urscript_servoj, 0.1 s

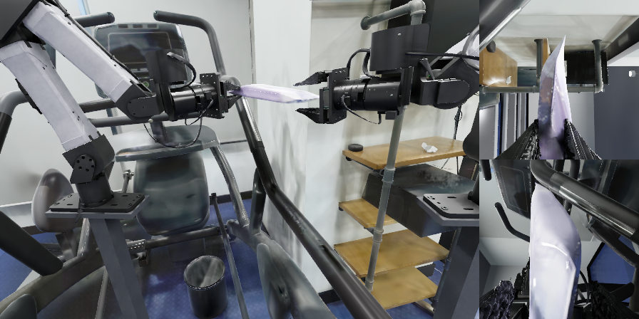R joints 85 67 20 44 34 90, 129 -70 288, 65 76 -5, 0 -7 -100, 54. L joints -74 73 22 53 -34 -88, 191 82 304, 77 -64 2, -2 0 100, 17. Camera -415 -5 345, 93 15 -35, 13 -99 -7
servoj([1.4748, 1.1684, 0.3449, 0.7646, 0.5967, 1.5682]) # right
rq_move(108) # right
servoj([-1.2848, 1.2720, 0.3836, 0.9172, -0.5976, -1.5348]) # left
rq_move(209) # left

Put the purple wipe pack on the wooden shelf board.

servoj([1.4556, 1.1882, 0.3470, 0.8269, 0.5512, 1.5718]) # right
rq_move(120) # right
rq_move(255) # left
